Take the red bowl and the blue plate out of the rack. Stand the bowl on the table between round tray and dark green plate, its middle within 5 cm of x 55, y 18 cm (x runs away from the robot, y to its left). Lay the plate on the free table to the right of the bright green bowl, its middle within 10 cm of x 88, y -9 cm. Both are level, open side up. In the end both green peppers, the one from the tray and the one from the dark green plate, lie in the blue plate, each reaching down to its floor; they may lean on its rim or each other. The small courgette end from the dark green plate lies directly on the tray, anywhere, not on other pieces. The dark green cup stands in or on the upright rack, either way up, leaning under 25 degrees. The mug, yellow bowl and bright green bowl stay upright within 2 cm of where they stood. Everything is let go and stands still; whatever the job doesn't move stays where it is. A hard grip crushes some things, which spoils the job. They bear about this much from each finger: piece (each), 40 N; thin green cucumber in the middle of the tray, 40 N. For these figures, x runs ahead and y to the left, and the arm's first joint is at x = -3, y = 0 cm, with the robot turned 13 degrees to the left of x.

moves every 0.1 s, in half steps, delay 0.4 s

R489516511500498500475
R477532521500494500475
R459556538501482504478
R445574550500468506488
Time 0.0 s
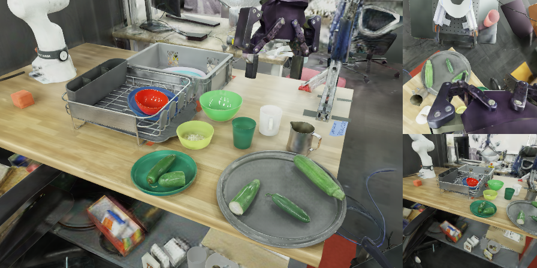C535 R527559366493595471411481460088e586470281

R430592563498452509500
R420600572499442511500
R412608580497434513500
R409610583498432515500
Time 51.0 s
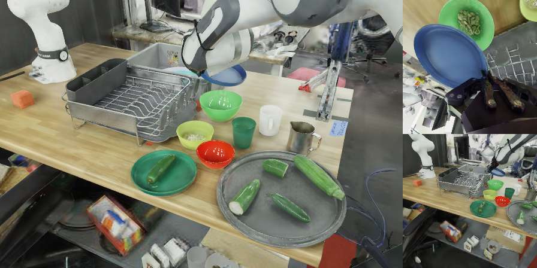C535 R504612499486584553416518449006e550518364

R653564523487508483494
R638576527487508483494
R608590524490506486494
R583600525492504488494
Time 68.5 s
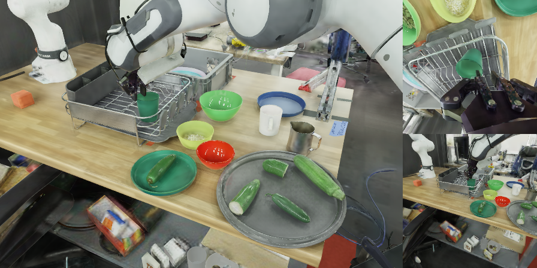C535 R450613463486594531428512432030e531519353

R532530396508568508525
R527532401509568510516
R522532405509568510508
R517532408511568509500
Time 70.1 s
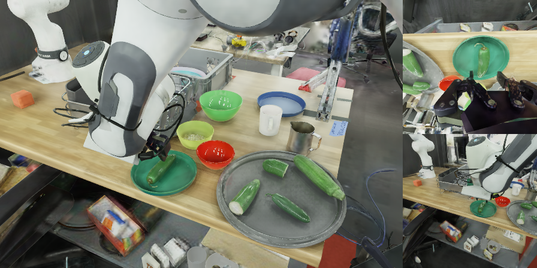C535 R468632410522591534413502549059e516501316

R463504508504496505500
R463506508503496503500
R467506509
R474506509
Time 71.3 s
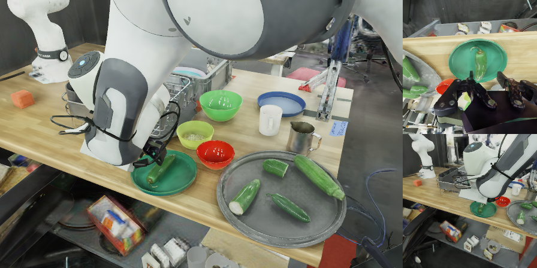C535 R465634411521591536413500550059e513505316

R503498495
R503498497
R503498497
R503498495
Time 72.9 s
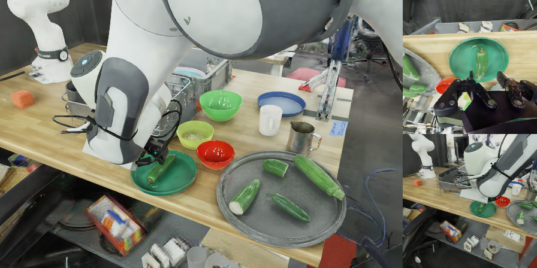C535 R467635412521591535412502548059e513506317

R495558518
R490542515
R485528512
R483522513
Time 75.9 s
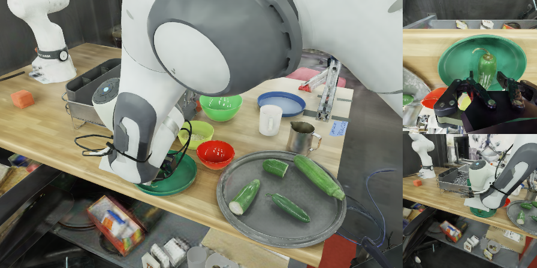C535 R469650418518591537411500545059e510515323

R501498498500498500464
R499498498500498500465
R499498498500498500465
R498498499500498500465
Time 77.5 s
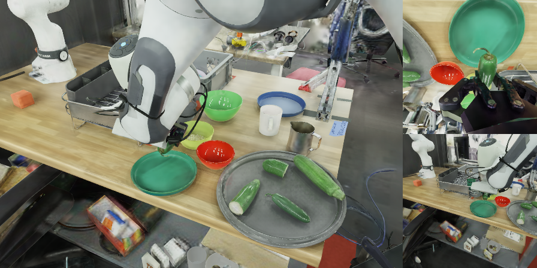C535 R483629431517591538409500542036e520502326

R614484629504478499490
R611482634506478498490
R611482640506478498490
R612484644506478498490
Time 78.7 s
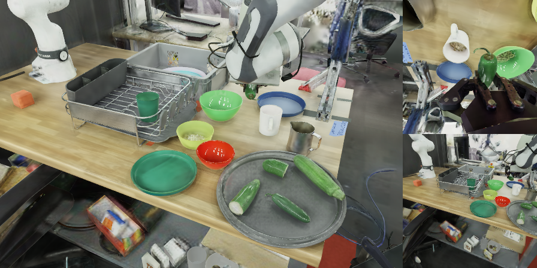C535 R544617486508589546401500517035e555505358

R568614606500488500490
R548634586501492502490
R523638562501494502490
R508632545
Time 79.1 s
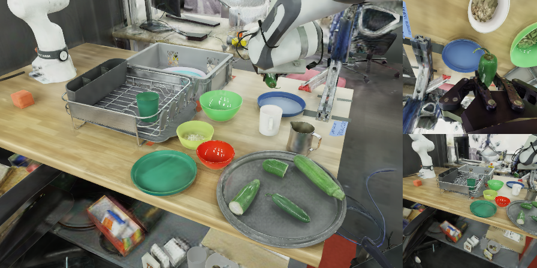C535 R562618503505588548400501509035e567516367

R503614532
R501596525
R503576520
R505562517
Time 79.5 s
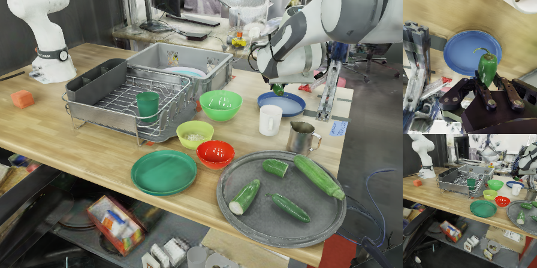C535 R568634511504588548400501506035e573532373

R506546513
R507538511
R506532509
R508530506
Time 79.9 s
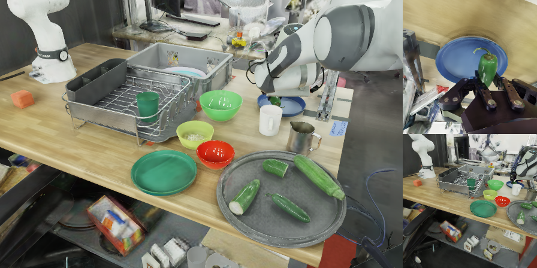C535 R567643513503588548400501506035e573542375

R507530504
R509532502
R507528502
R505518505
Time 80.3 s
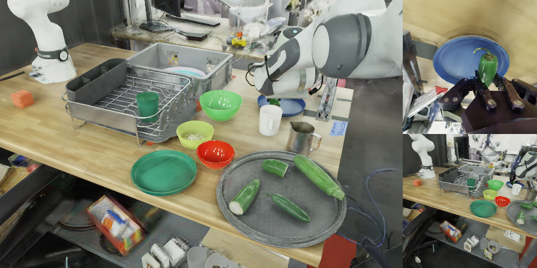C535 R567644514503587549400500506035e573545375

R502506506
R499496504
R499492502
R500494500
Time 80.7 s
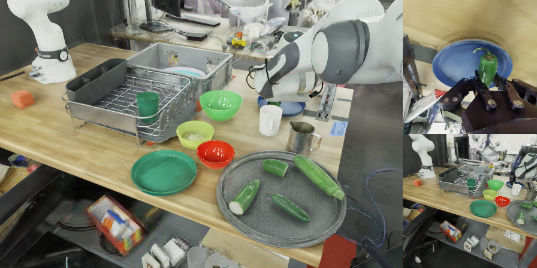C535 R568649514503588548400500505035e573548375

R499496498
R499500496
R501500496
R499500496
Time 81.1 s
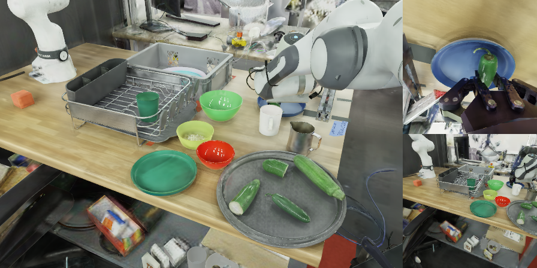C535 R568648515503587548400500505035e573550375

R499500496
R499500496
R499500496
R499500496
R499500496
R499500496
R501500496
R501500496
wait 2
R499496498
R500496500
R500496500
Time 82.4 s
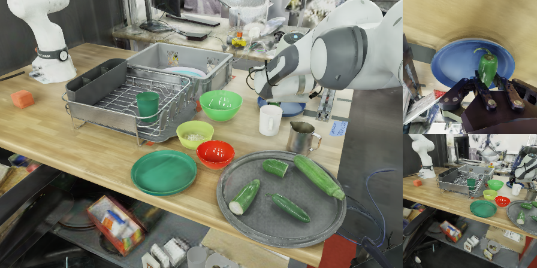C535 R568649514503588548400500505035e573550375

hold
hold
hold
hold
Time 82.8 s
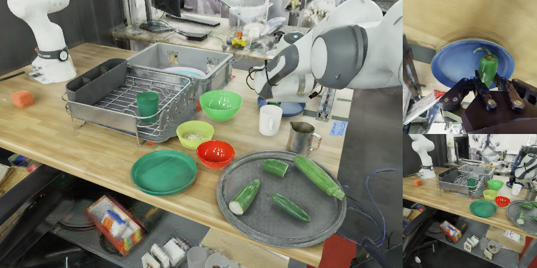C535 R568648514503588548400500505035e573549375

hold
R500500500502500499520
R500500500502500499520
R501498502502500499520
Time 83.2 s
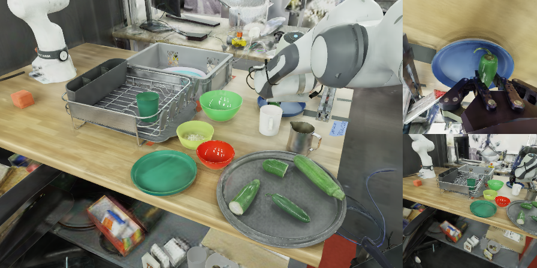C535 R568648514503588548400500505035e573549375

R501498502502500499513
R500486492
R498472484
R497446468
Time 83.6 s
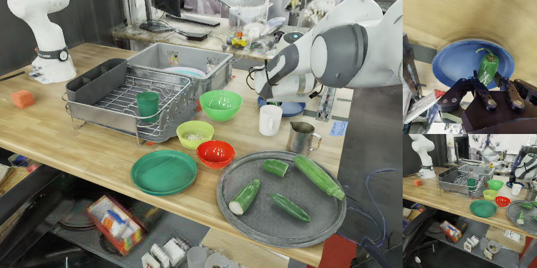C535 R568648514503588548400501505051e573549375

R498424453
R496402424494498502500
R493386398492494500500
R486388359487484499500
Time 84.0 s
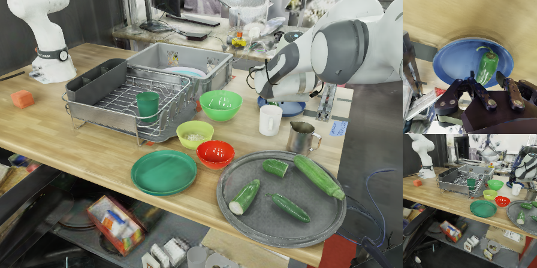C535 R568645514503587550400501504055e573543375

R479398323484474496500
R472440284478466496500
R471488249472462495500
R472540224469460494500
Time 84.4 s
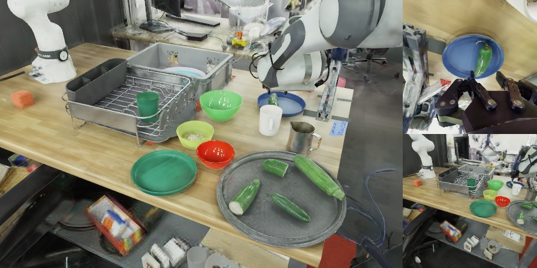C535 R568628507502586551400501503055e573524370

R473568217469460494500
R472568228473458493500
R471542257481458493500
R472508292488458493500
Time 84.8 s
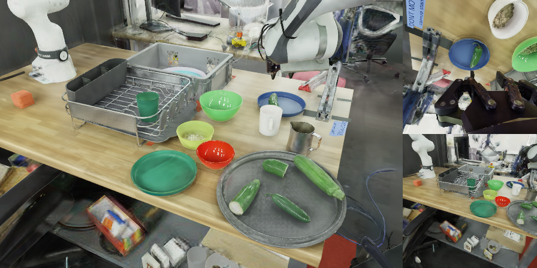C535 R565613486497588547401502489055e576501358

R474488312492460494500
R475482322492460494500
R476482328495460495500
R479484338495462495500
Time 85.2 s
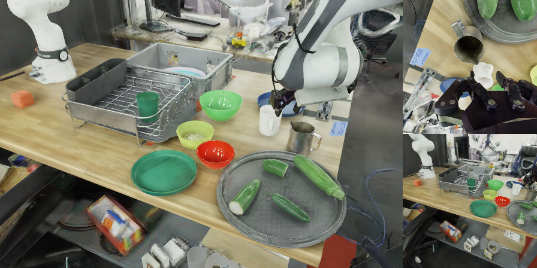C535 R562626446492594532404502472055e580487346

R479484346496462495500
R482484366498466494500
R483484384499468496500
R484484409503474495500
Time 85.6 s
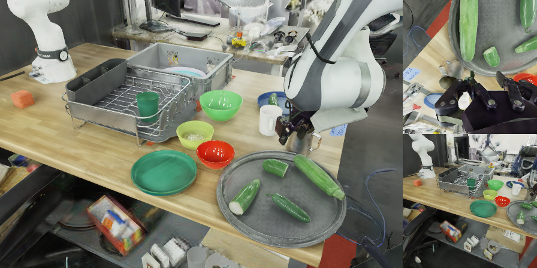C535 R558628415488597522411500455055e582479334

R485486429505478496500
R483490453508484498500
R481492474510488499500
R475494509513492501500
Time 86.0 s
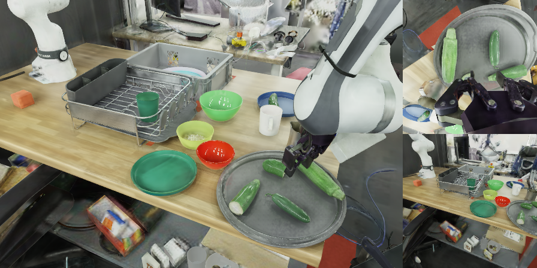C535 R556631385487598513419497441055e584474324

R473498536515492500500
R468490556515494502500
R462484566513494503500
R462480566512494505500
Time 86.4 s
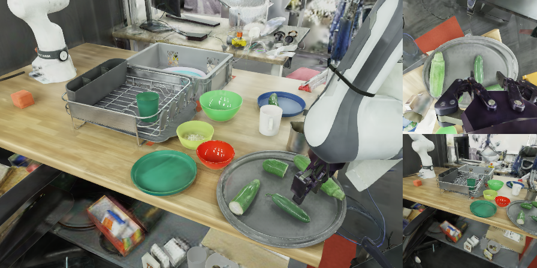C535 R557634372488599510421497439055e583473321

R466480567512494505500
R466480567512494505500
R466480567510494506500
R467482561508496506500
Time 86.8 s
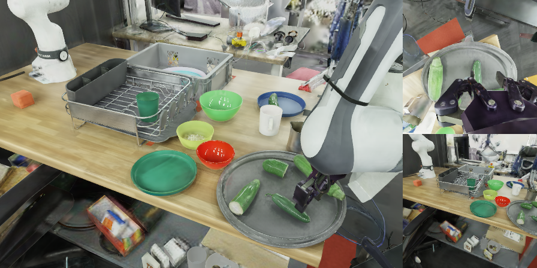C535 R557635370490599512421499438055e580473322

R473486547506498507500
R481494528
R488500509
R496502501
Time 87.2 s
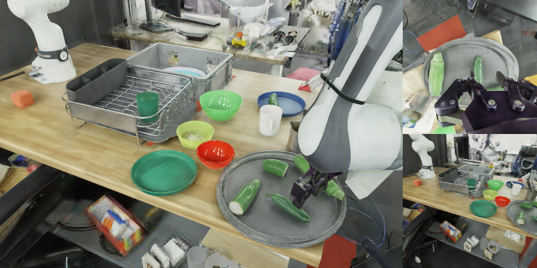C535 R556633376489598515422501437055e580473322

R501502496
R505500496
R505500496
R505500496
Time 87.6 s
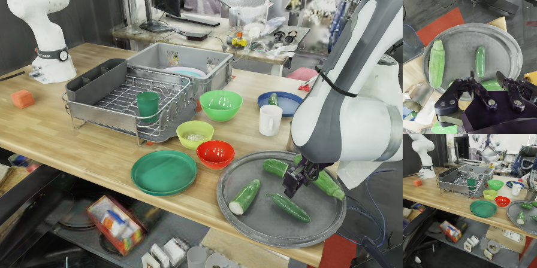C535 R552633379487598517423500436055e581474324

R503500495
R503500495
R503500497
hold
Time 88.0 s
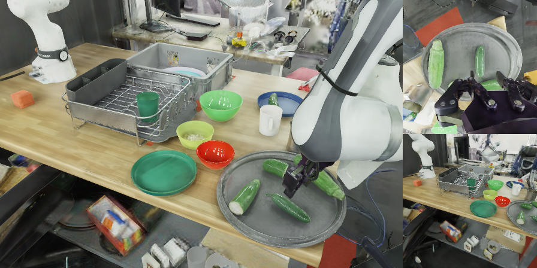C535 R553633379486598516423500437055e582474324

hold
hold
hold
hold
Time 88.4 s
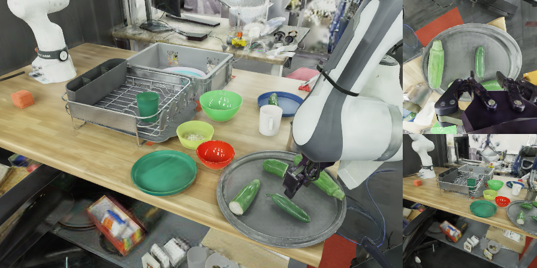C535 R553633379486598516423500436055e582474325

R502520508502496501500
R503538518505492503500
R496560522510488508500
R484576525509486512500
R481584522505490511500
R482586519502494508500
R485576514
R489566507
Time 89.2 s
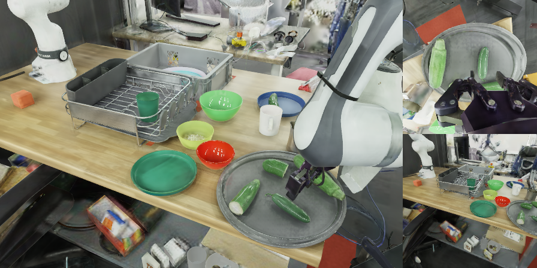C535 R554637381485597519427502432055e584478332

R495548504
R499534504
R504522505
R505516505
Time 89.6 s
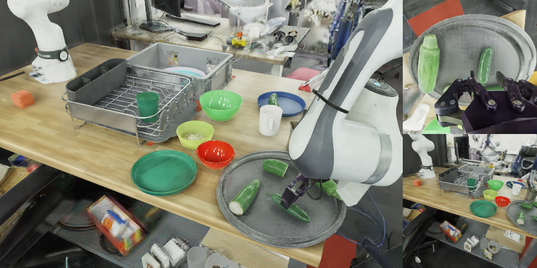C535 R552646382480596519429499430055e589486344

R507514504
R507514502
R504514501
R500510500
